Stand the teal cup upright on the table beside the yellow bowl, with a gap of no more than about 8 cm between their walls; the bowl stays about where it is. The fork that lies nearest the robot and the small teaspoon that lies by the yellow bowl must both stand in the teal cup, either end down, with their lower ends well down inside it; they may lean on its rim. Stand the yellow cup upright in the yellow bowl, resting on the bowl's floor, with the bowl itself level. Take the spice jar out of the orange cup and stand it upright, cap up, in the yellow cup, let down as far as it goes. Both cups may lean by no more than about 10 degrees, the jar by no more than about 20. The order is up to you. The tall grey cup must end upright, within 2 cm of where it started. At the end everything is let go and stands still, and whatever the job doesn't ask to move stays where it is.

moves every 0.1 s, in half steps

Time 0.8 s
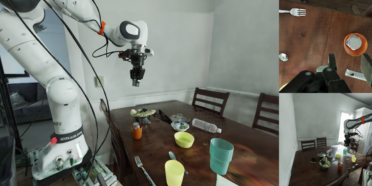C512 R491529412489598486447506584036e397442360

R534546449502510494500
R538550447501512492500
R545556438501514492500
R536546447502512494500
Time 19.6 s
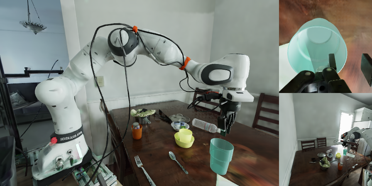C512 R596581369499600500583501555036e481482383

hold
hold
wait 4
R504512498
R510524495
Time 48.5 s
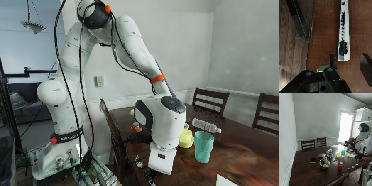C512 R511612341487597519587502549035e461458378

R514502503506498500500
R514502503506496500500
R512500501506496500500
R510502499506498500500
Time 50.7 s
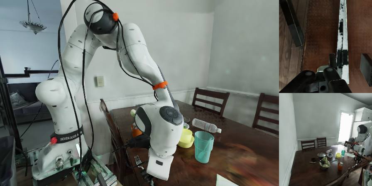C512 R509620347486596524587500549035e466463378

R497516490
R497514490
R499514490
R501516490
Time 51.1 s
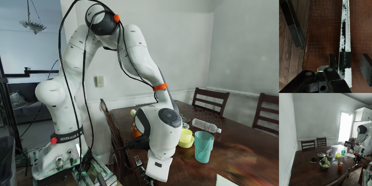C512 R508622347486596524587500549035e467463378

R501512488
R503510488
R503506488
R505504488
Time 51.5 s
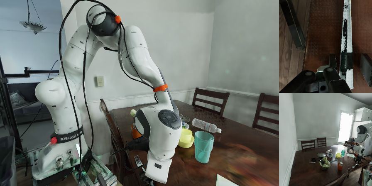C512 R508623347486596524587500549035e468464378

R505502490
R503502490
R501502492
R500502494
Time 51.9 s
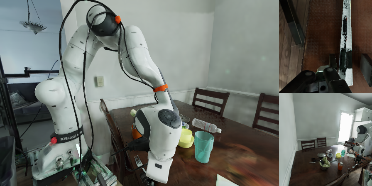C512 R509623346487596523587500549035e468464378

R498502496
R498502498
R498502498
R498502498498500500466
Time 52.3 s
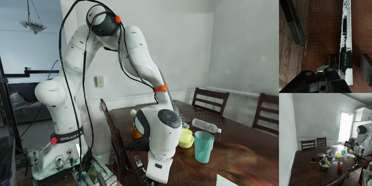C512 R509623346487597523587500549033e468464378

R498502498498500500466
R496496498498500500470
R494498500498498502480
R494498500500498502485
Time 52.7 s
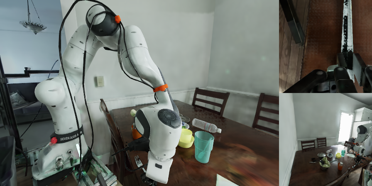C512 R509623346488597523587500549016e468464378

R494498500500498502485
R494498500500498502485
R494498500
R494498500
R494498500
R494498500
R494482502498498502490
R496464502
R505424508494494497490
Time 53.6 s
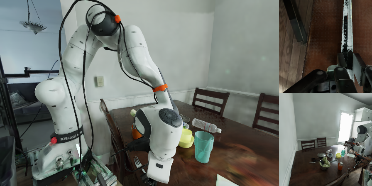C512 R509622344486597521585501552016e466463378

R513386515489492493490
R531358534487488487490
R546346550485486483490
R561350563484486481490
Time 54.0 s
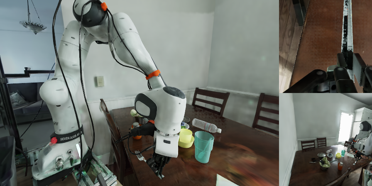C512 R516604345488599510580503560016e455454380

R572362566484484479490
R582376568484484479490
R588386565484484479490
R597394562484484479490
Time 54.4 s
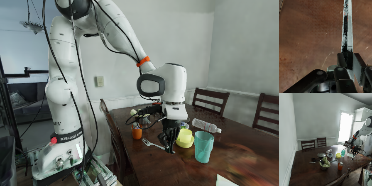C512 R529587354498600499572502569016e442447378

R605398562484484479490
R613402559484482479490
R615406559484482479490
R605418554486484481490
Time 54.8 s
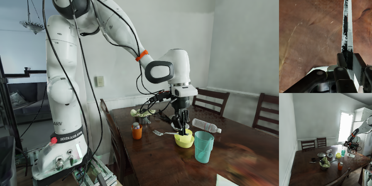C512 R545573362510599491564501577016e439446379

R594430548489488485490
R586442543489490487490
R563462531491494491490
R563466531489494491490
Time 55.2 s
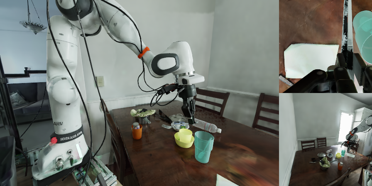C512 R557564368518598488558499582016e440446381

R569464534489492491490
R580458540489490489490
R567466533491494491490
R565470531491494491490
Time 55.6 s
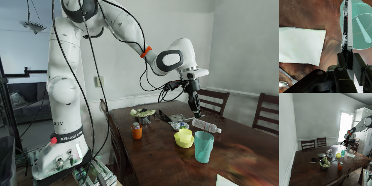C512 R565559372523596486553500585016e442448384

R558472527491494491490
R556472527491492491490
R552474528493494491490
R546478526495494492490
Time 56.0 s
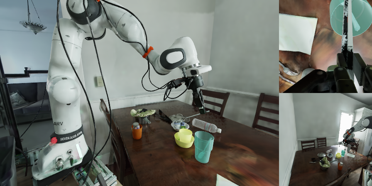C512 R572555375528595483550500586016e444449386

R538484521496496494490
R534486517496496494490
R531488515496496494490
R529488516496496496490
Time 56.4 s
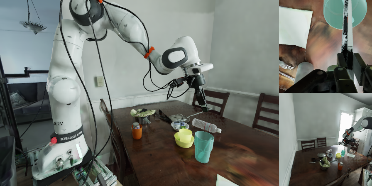C512 R576554377530594482549500587016e446450388

R528488518498494496490
R528488518498494496490
R525488516498496496490
R521492514
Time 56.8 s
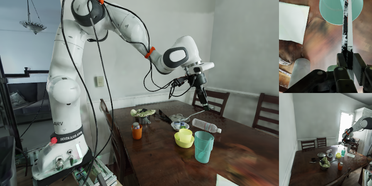C512 R578553378531593482548501588016e447451389

R517494511
R513496511
R511496509
R511496509
R511494509
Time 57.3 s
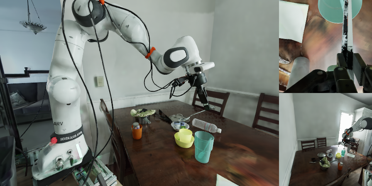C512 R579552378532593482548501588016e447451389

R509496509
R507498507
R502500506
hold
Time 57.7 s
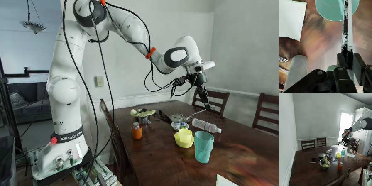C512 R580552379533593481547501588016e447451390

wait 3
R502498496498504496490
R503498492495508492490
R510498481487518485490
R512498473480526480490
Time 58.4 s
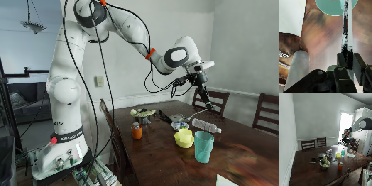C512 R582551378536591477550502586016e447452391

R513502469476532474490
R513502467473534470490
R515502463473536468490
R517502460471536466490
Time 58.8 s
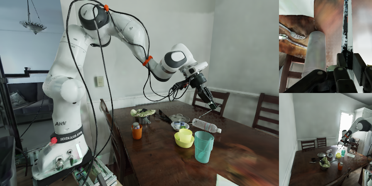C512 R584550374542581460564504576016e448455399

R519500460471538466490
R521500458471538466490
R521502462469534466490
R523504464469532466490
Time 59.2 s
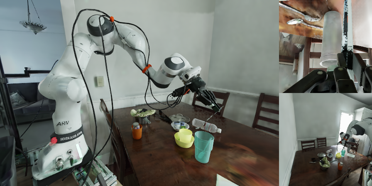C512 R586551370545569443577502563016e449462412

R516528477471524470490
R509552489474516476490
R502572500476508482490
R496580504479504484490
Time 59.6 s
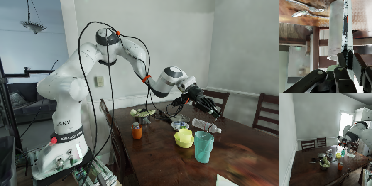C512 R586560370546558432582501557016e451475425

R494570502483502487490
R490572503483502487490
R486576503485502489490
R486568503489502491490
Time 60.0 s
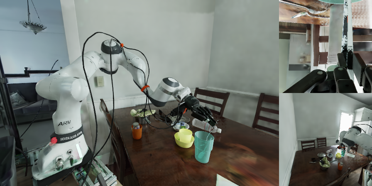C512 R585571373548549428583501556016e451487434

R488564501491502493490
R488558501493502493490
R492550501
R492548503
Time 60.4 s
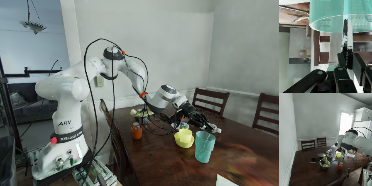C512 R583580374550545426582502557016e450495438

R496532500
R498518496
R500508494504502498514
R500504494506502500514
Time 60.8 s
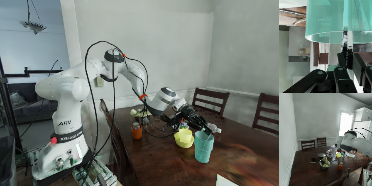C512 R583583375550544426582502557021e450498439

R500502494506502500514
R499502492
R497502492
R498502494
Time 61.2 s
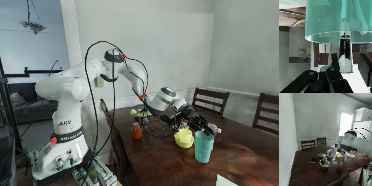C512 R583583374550544426583501556030e451498439

R498502496
R496502498
R496502500
R494504502
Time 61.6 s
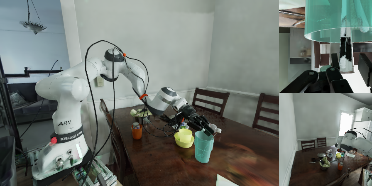C512 R584583374550545426583500556030e451497438

R494504502
R489492511502500504500
R484478519504498506500
R473462538513496513500
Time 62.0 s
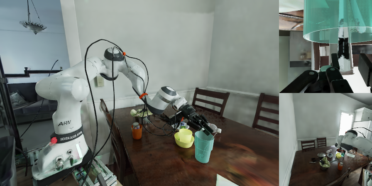C512 R583582375550547427583499556030e451494437

R462448555522494520500
R449450564530492528537
R435456566537492533537
R419468561541492539533
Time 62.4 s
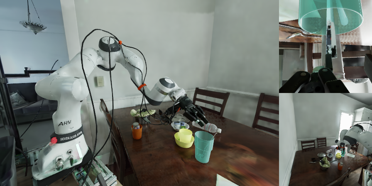C512 R580575385549561437580498560048e448479430

R410480558543492541523
R406488552544490543513
R404492548544490543500
R401496544542490543500
